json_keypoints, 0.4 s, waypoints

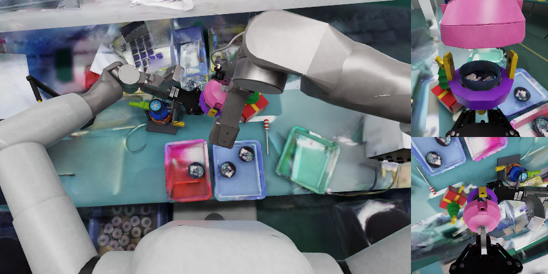R 410 -32 368, 37 11 -92, 25 94 21, 9. L 425 17 178, -24 -90 -36, -97 26 0, 20. Camera 138 3 855, 27 4 -96, 1 -100 -4
{"right": {"points": [365.2, -45.3, 478.6, 406.3, -45.8, 364.9, 413.6, -18.4, 371.2]}, "left": {"points": [454.2, 125.0, 220.7, 405.9, 21.9, 177.7, 444.5, 11.6, 177.7]}}

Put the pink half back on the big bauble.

{"right": {"points": [366.5, -43.7, 476.8, 410.0, -39.8, 364.6, 415.0, -20.9, 369.0]}, "left": {"points": [454.0, 124.8, 220.8, 415.4, 19.2, 177.8, 434.8, 14.0, 177.8]}}
